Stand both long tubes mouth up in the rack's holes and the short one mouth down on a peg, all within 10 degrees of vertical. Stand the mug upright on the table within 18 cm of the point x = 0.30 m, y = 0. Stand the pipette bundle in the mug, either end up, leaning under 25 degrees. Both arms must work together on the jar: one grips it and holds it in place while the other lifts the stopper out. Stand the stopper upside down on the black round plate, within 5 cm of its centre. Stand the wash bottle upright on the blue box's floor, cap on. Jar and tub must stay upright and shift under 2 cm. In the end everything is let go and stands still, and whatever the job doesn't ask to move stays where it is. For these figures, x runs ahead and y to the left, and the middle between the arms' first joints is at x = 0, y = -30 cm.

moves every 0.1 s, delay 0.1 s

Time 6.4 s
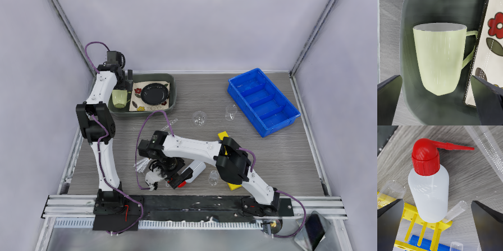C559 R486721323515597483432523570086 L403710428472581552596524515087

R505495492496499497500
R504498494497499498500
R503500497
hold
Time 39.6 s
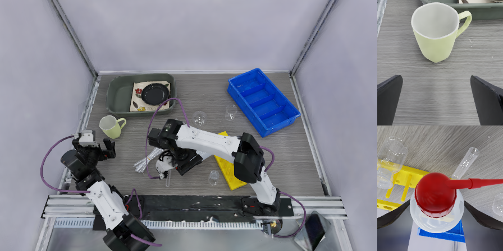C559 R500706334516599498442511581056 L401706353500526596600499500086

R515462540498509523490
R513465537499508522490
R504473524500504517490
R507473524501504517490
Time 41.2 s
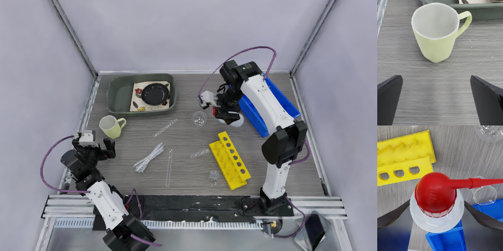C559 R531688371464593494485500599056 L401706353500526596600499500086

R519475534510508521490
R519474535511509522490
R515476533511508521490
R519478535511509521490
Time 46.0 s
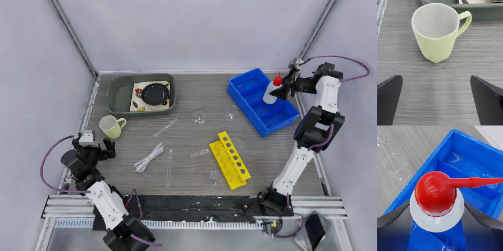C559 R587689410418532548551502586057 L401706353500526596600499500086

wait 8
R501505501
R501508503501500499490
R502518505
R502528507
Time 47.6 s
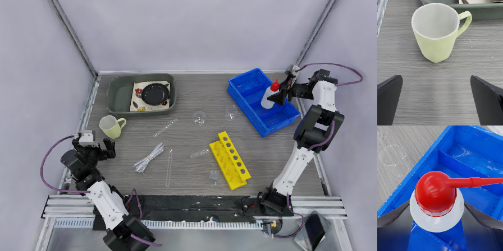C559 R586699409418533547551504586057 L401706353500526596600499500086

R504527508503500498490
R503528507
R502528505
R502526505
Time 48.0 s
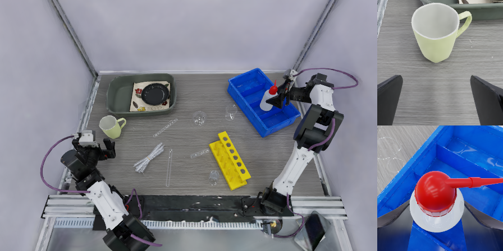C559 R586704410418532548551501586057 L401706353500526596600499500086

R502526504
R502525504
R502525504
R502524504
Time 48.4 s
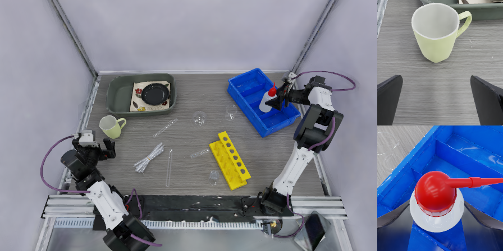C559 R586707410419532548551500586057 L401706353500526596600499500086

R502524503498499501490
R501525503
R501523502
R501518502
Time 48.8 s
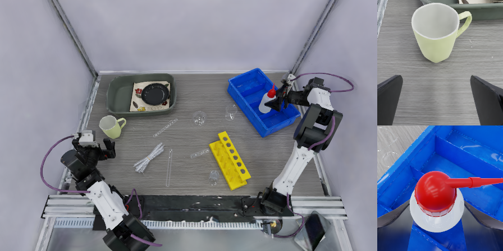C559 R587710410418532548551500586057 L401706353500526596600499500086

R501514502
R501513502
R501513502
R501512502
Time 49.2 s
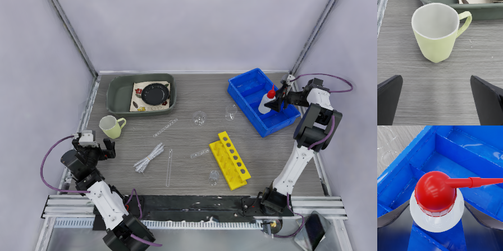C559 R587711410418532547550501586057 L401706353500526596600499500086

R501508502
R501502502
R501497502
R501496502
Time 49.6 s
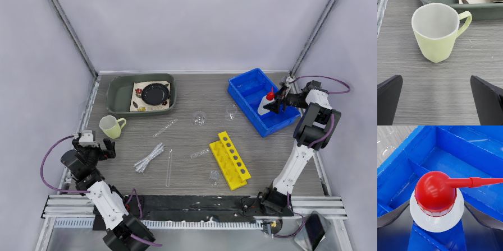C559 R587715410418533547550503586057 L401706353500526596600499500086

R501496502
R501496502
R501496502
R501497502
R500498501
hold
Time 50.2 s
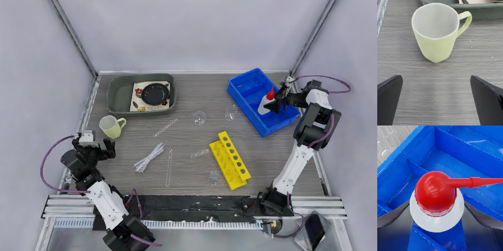C559 R587714411418533547550502586057 L401706353500526596600499500086

hold
R500499500500501500520
R500499500500501500520
R500499499500500500519
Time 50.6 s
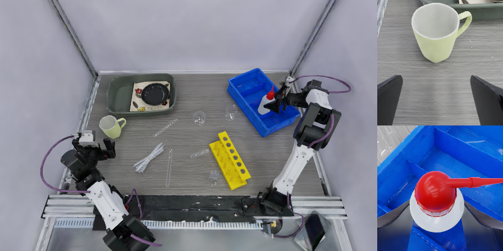C559 R587714411418532547550501586065 L401706353500526596600499500086

R499499498
R498500497
R499500497
R499500497
R504494494 L506499501500503500494
R509489491501499499500 L513498503501507499494
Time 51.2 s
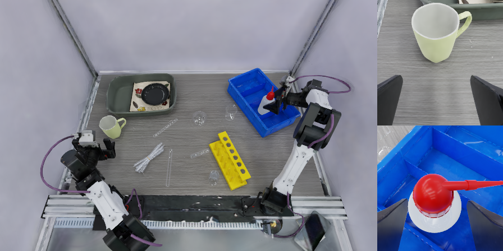C559 R587714411418532547550501586075 L401706353500526596600499500085

R520481487502500498500 L525498504502513499500
R531473486504500496500 L537498505502518497500
R530475487504500497500 L536497505503518497500
R526472492501500494480 L542500503502520496500
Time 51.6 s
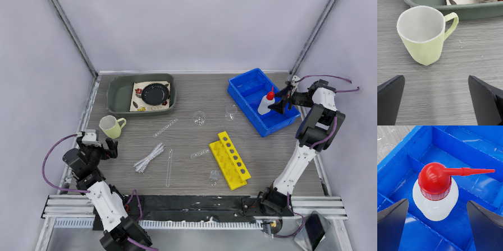C559 R593709409419533549551498586075 L407706355510525596599499490080

R519475496495499492480 L545502501502522495500
R511484498493499493485 L538503499501518495500
R503484498491500490500 L538506497500518494500
R492486494489500489500 L535508495499517494500
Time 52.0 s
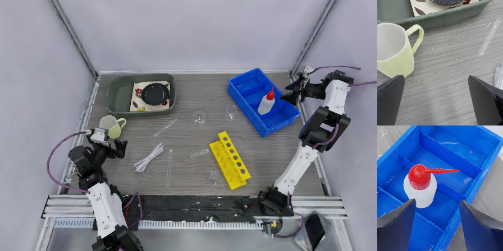C559 R601696410423537552552489585056 L418703356528522593596499471080

R488478497489501486500 L538509495499518494500
R479471491491500486500 L542508493500520494500
R472471482491499488500 L541508492499520494500
R469474472491499489500 L539508491499520494500
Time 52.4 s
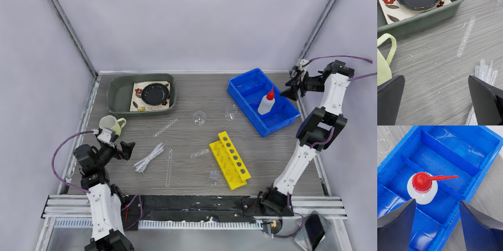C559 R597690410427548549550489586056 L428704355544519588590497456080

R469481465491499491500 L538508491498519495500
R468491461491499493500 L537509490498519495500
R468499460490498494500 L536509489498519495500
R478503472493499495500 L527508490498514496500
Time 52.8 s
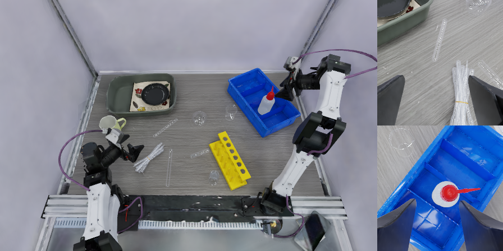C559 R586682400429555543547492588056 L439704353560517578580496440080

R480505474495499495500 L526507489498514496500
R479507472495499496500 L528507488498515496500
R475508467495498495500 L532508487498517496500
R480503476498498495500 L526509488497514497500
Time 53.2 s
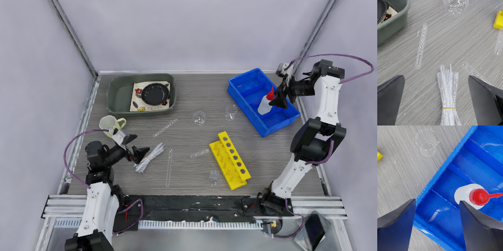C559 R578683390429559538545498589056 L446704351571516569570496429080

R480503476499498495500 L525509487497514497500
R480507475498499496500 L525507487498515498500
R476512469496499496500 L530508485498517498500
R480509477498500496500 L525509486497515498500
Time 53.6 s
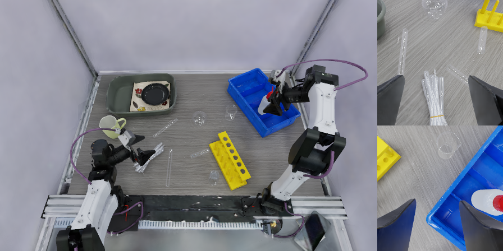C559 R570683380428561534542499591056 L454705349580515559560495420080

R480507477499500495500 L524508486499515499500
R480509477499501495500 L524507486499515499500
R477512471498501495500 L529507484500517499500
R482510478499501496500 L524505486500515499500
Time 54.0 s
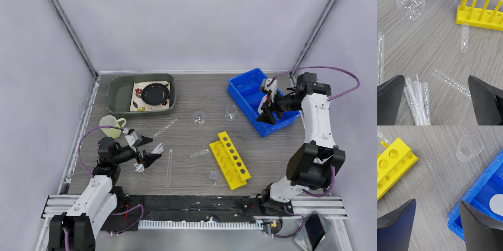C559 R562684371429563532541500591056 L461707346587516546548492413080

R482508480500502496500 L523504487501514499500
R481509481500503496500 L523503487502515499500
R475512475499502495500 L528503486503517499500
R480509481499503495500 L523502487502515500500
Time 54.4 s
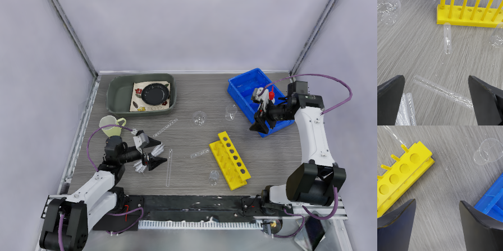C559 R554685361429564530540500592056 L468709342593516533535491407080

R481508483500504496500 L523500489504514499500
R481510483500505496500 L524497491505515499500
R476514478499504496500 L529498490506518499500
R481510484500504496500 L524497492505515499500
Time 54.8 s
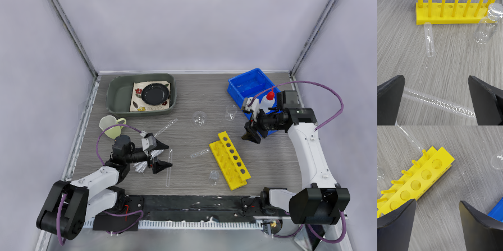C559 R546687351430565529539500592056 L476712338596517520522489403080

R482509486501505497500 L524497492507515498500
R482512486500506497500 L525498490506515498500
R478516479499506497500 L530501488506518498500
R482512485500506497500 L525500489505515498500
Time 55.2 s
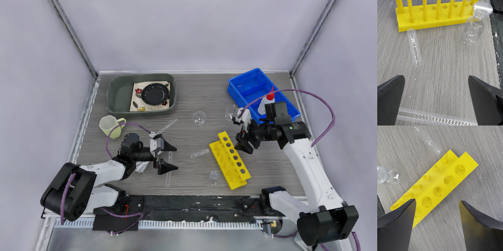C559 R538689342431566528538500593056 L483714335598517507508491401080

R485513486501507497500 L525501490506515497500
R486516487501507498500 L526502488506515497500
R483520481501506498500 L531505485506518497500
R485516486501506498500 L526503486505516497500
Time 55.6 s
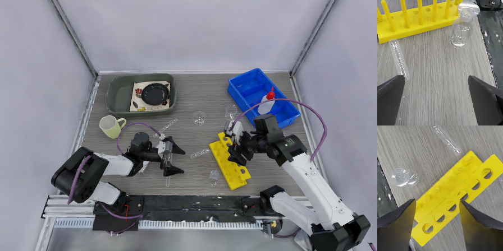C559 R532693331431568526536501593056 L491716332598517493494493400080

R487514489502507499500 L524504487506515496500
R489515492503507500500 L522505487505513496500
R490517491503506500500 L522507486504513497500
R490515492503505500500 L519506485504513497500
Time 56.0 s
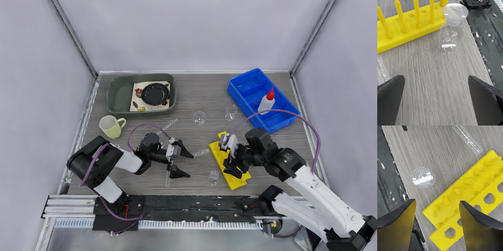C559 R528697322431568524534502594056 L498720328597516481482495402080

R491510498503506501500 L515503489504511497500
R492506505504507501500 L511501492504508497500
R493505506504506501500 L509503492502507498500
R493504507504505501500 L507503491501507498500
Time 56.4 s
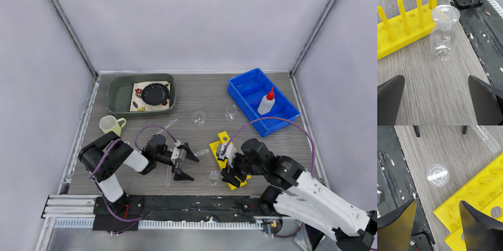C559 R526701316430568522533503594056 L502722325595516474474497403080

R493504505504504501500 L507504492501507499500
R493504505504503501500 L506503492501506499500
R493504504504503501500 L506503492501506499500
R493504505504503501500 L506504491500506499500
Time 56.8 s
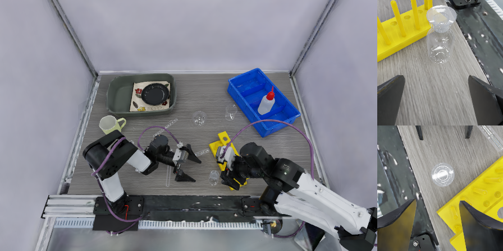C559 R526702314430568522533503594056 L504723324594515471471498404080

R493503506504503502500 L505505492500506500500
R494502508504503502500 L503503494500505499500
R494500510505504502500 L502500495501504499500
R494499511505504501500 L501501495500504499500
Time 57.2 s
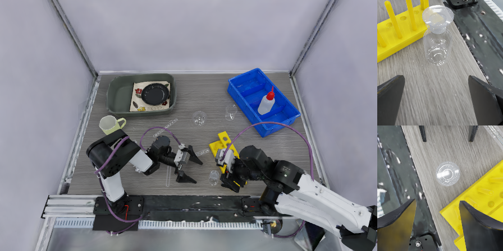C559 R525703312430568521532504595056 L505724323594515469469498405080

R494499511505504501500 L501501495500503500500
R494499512504504501500 L501501495500503500500
R494499512504504501500 L501501496
R494500510504503501500 L500501497
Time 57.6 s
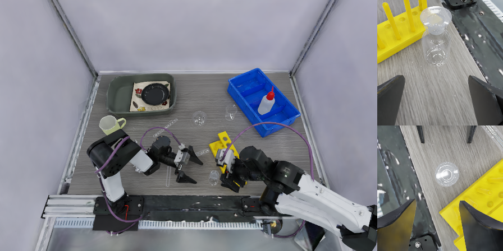C559 R525703313430568523533503594056 L505723322593515468467499405080

R496501508503502501500 L499502498
R497501504 L499502499
R499499502 L499502499
L499502499
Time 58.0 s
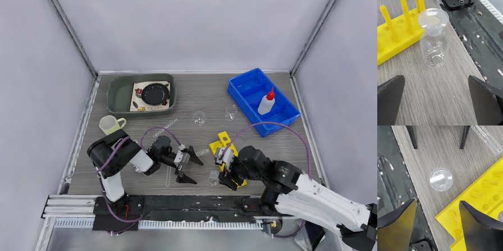C559 R524703315430566526535500594056 L506723322593514466466499406080

hold
hold
hold
hold
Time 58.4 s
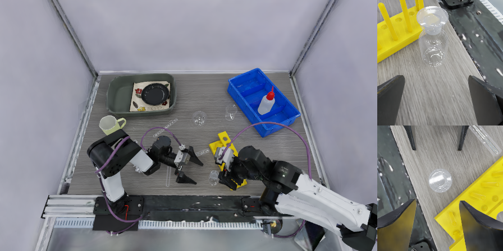C559 R524703315430566527535500593056 L505724322593515466466498406080

hold
R498502501 L506502500
R495505502 L511503501501499499500
R491513504500499501500 L524509498
R488519506 L531512498501497499500
R490517505 L528508500501496498500
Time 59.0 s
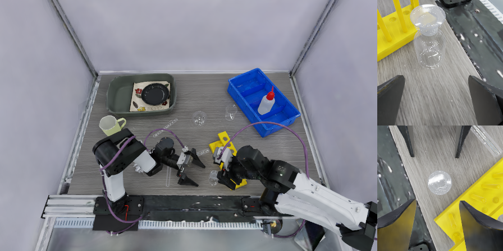C559 R523705316430567526535500593056 L509727319592516464464497407080

R489514505 L526504502501495498500
R488510506502499503500 L523500505501495497500
R489511506502500503500 L523499505501495497500
R491509504 L519500503501496498500
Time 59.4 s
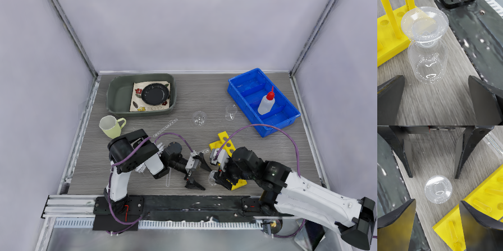C559 R521711317431567526535500593056 L516731317592517463463497407080

R492506503 L515499502500496498500
R492504503 L514496504501496498500
R493504503 L514496505500496498500
R494506502500500501500 L513496504500496498500
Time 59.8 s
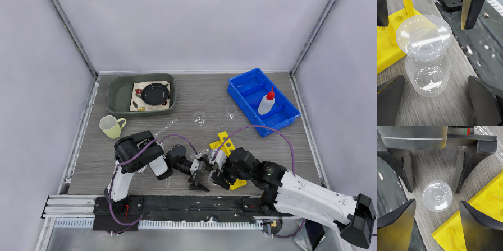C559 R519714318430566526535500594056 L520732316592517464463498407080

R495505502 L511497504500496498500
R496504501 L510498503500497498500
R496504501500500500500 L511496503500497498500
R497503500 L509495504500497498500
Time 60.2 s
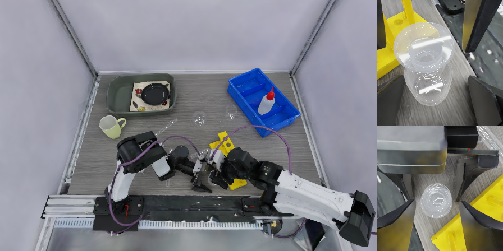C559 R518715319430567526535500594056 L522733315592517464464498407080

R498502500 L507494504500497498500
L504495505500497498500
L503496505500497498500
L503496505500497498460
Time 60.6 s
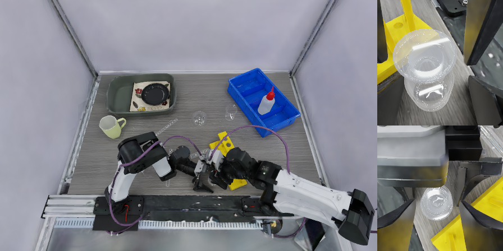C559 R517716319431568525535501594056 L523732315592517464463498407080

L503496505500497498460
L503496505500497498460
L502496503500498499460
L502496503500499499460
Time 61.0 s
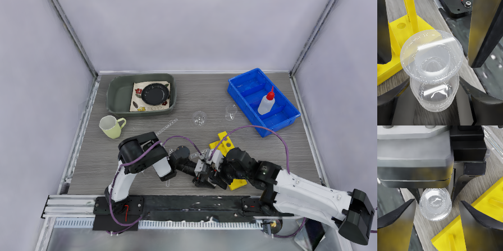C559 R517716319431567526535501594056 L524732315592516465465498406045

L501497502500500499460
R500501500500500500460 L501497501
R500501500500500500460 L501497501
R500501500500500500460 L501497500
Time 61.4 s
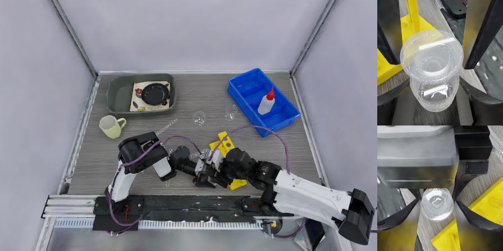C559 R517716319431567526535501594041 L524732316593516466466497406045

R500500500500500500463 L501497500
R500500500500500500463 L501497500
R500500500500500500463 L501497500
L501497500
L501497500
L501497500
L501497499
L501498499
L501497500
L501498500
L501498500
L501498499
L501498500
L501498500
L501498500
L501498500
R500499499
R501498499 L501499500501500498490
R501494499 L501502500
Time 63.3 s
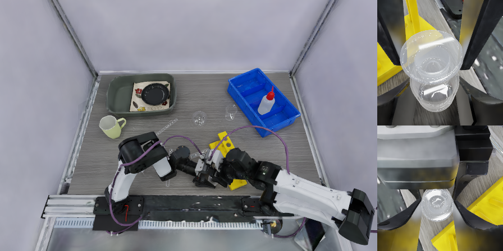C559 R517716319431567526535501594038 L524732315593516466466497406045

R501490499 L501505501
R501485499499500499490 L500506501
R500481499 L499508501
R500481499 L498508500
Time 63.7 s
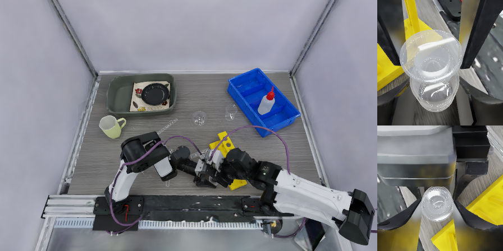C559 R518716319432568526536500593038 L525732316593513464464499407045

R498479499 L496511500499498503490
R497478499 L494513500499498505490
R497477499 L494515500499497505490
R496476499 L493516500499497506490
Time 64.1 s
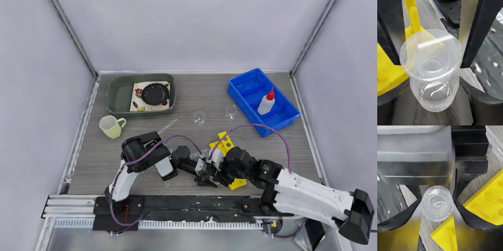C559 R518714319433570527536499593038 L526730316593511464463501407045

R495474499500499503490 L492518500499497506490
R494473500500499504490 L492519500499497507490
R494473500500499505490 L491519499499497507490
R494474501500500505490 L491519499498497507490
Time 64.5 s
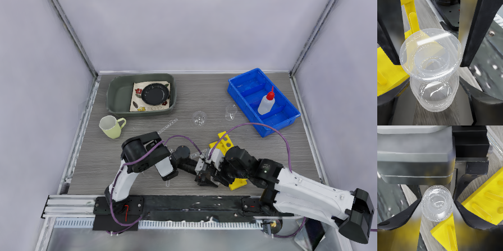C559 R519713319434571526535499594038 L527729315593510463463502407045

R493474501500500506490 L491519499498498507490
R493473501500500506490 L491518499498499507490
R493473502500500506490 L492518498498499507490
R493473501500500506490 L492518498498499507490
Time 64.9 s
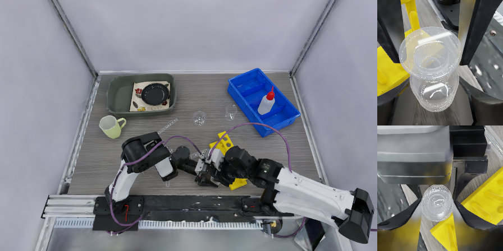C559 R519713318435571525535499594038 L527729316593510464464502407045

R492474501500500506490 L491518498497499507490
R492477501501500507490 L491518498497499507490
R497493501 L498506500497500503490
R504512499499500497490 L498506499496500503490
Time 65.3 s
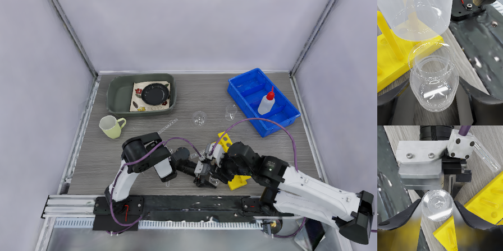C559 R516703319429565526535500594038 L525732315593513465465503406045

R505516500499500495490 L497506499495500504490
R505515500499500496490 L497506499495500504490
R505513501500500496490 L498506500495499504490
R503510501 L498505500496499503490
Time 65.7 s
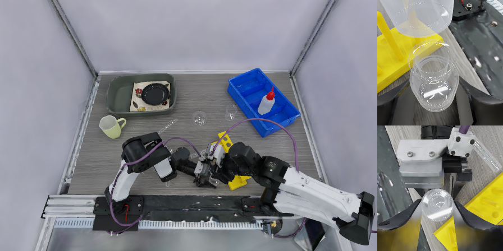C559 R516704318429565526535501594038 L525732315593513465465503407045

R501504501 L498504500496499503490
L499504499497500503490
L499504499497500502490
L499504499
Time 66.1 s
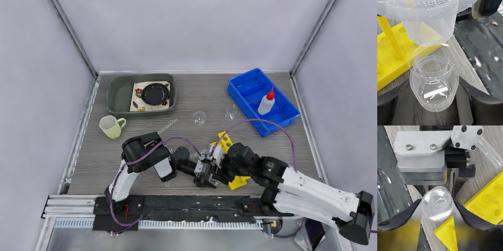C559 R517706318430567525535501594038 L525732315593513465465501406045

L499504499
L499504499
L500504499
L500504499
